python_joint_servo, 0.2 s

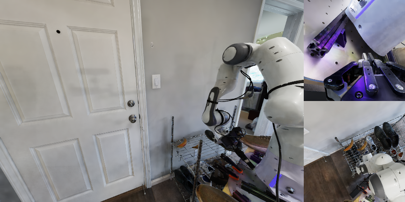R joints -29 34 6 -149 -1 114 -42, 85 -24 31, -85 38 -36, 4 74 67, 6. Camera 52 611 516, 80 -54 -27, -57 -82 -4
arm.servo_j([-0.507, 0.592, 0.106, -2.603, -0.022, 1.985, -0.742])
arm.gripper.move(0.006)

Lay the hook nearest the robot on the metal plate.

arm.servo_j([-0.504, 0.578, 0.107, -2.610, -0.021, 1.978, -0.734])
arm.gripper.move(0.018)
